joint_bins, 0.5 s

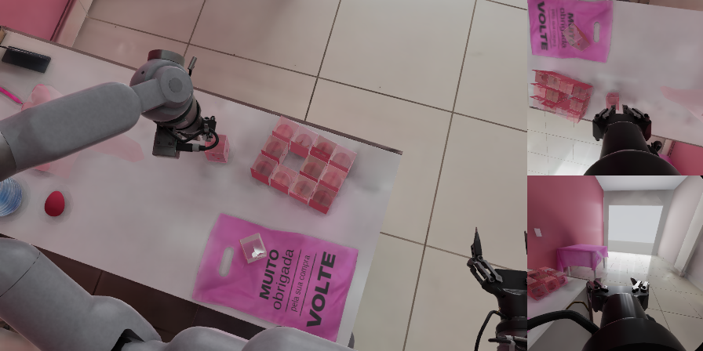R joints -97 64 72 135 36 -35 -25, 420 -332 147, 94 23 -27, 25 -97 2, 88. L joints 95 40 -53 -110 3 -35 44, 437 273 80, 13 -7 -99, -19 98 -9, 19. Camera 104 26 1110, 28 9 -96, 32 -95 0

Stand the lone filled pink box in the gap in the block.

128 128 128 128 128 128 128 255 129 129 127 128 128 129 128 1
